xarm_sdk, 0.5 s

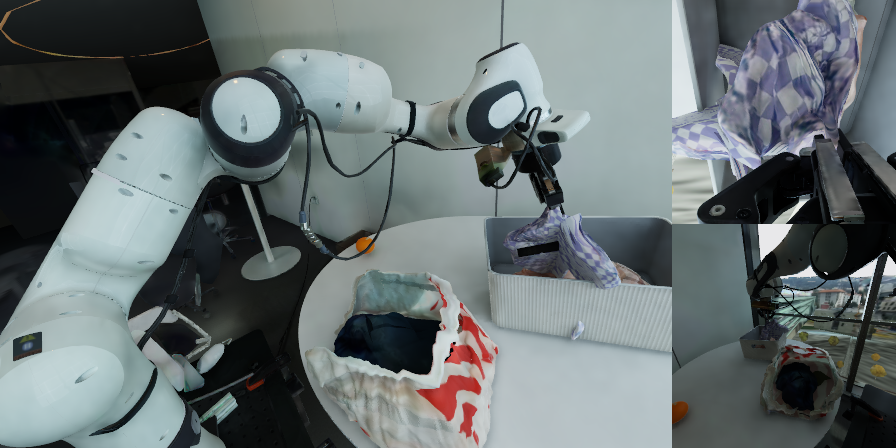R 831 -101 261, 30 -20 -93, 76 64 11, 10. Camera 205 -387 557, 36 84 -40, 86 -46 -20
arm.set_servo_cartesian([830.8, -100.8, 260.7, 173.2, 20.1, 128.1])
arm.set_gripper_position(93)

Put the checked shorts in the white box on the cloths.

arm.set_servo_cartesian([846.2, -114.3, 173.1, 176.3, 20.0, 127.8])
arm.set_gripper_position(0)
